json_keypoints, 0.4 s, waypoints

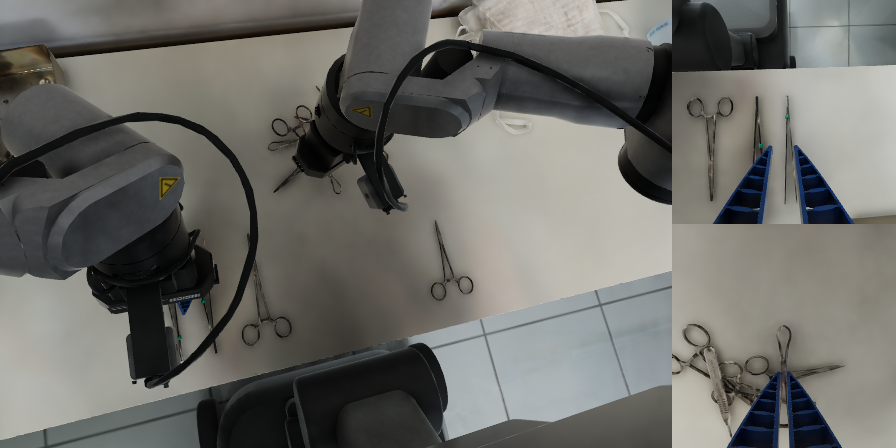R 382 21 42, -2 4 -100, -39 92 4, 6. L 222 253 78, -41 0 -91, 2 100 -1, 21. Camera 191 172 703, 14 -22 -97, -23 -96 18
{"right": {"points": [384.6, 16.3, 161.5, 387.4, 8.7, 41.0, 377.2, 32.4, 42.1]}, "left": {"points": [270.4, 253.2, 188.0, 222.1, 273.9, 78.2, 221.3, 232.7, 78.5]}}

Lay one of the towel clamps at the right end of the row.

{"right": {"points": [386.5, 17.1, 181.2, 388.6, 12.4, 60.8, 380.7, 30.8, 61.7]}, "left": {"points": [270.3, 253.0, 188.1, 222.0, 274.6, 78.3, 221.1, 232.1, 78.6]}}
